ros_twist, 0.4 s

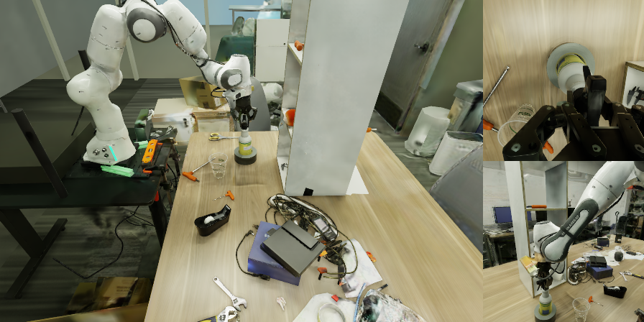R 580 202 217, 6 -1 -100, 100 0 6, 32. Camera 579 -1000 872, -1 80 -59, 100 1 0

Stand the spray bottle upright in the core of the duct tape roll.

twist: {linear: {x: 0.006, y: 0.001, z: -0.008}, angular: {x: -0.02, y: 0.02, z: 0.00}}
gripper: {position: 0.000}
